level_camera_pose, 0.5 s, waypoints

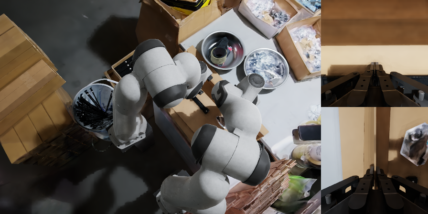R 387 1180 345, -1 100 0, -76 -1 -64, 4. L 194 1248 449, 6 100 4, 64 -1 -77, 1. Camera 1249, 0 96 26, 100 0 0
R597795336499600500424499436004 L549812362506600504564499423001

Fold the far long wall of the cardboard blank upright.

R591792331499600500423499436000 L547814362505600504564500423001
